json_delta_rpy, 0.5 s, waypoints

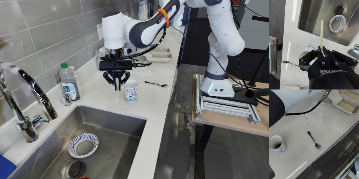R 504 448 303, -2 2 -100, 94 34 -1, 16. Camera 214 1039 742, 26 -78 -57, -95 -32 0

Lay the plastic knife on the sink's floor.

{"arm": {"position": {"x": 31.3, "y": 119.1, "z": -113.3}, "rotation": {"roll": -2.3, "pitch": 1.2, "yaw": -18.3}, "grip": 0.00}}
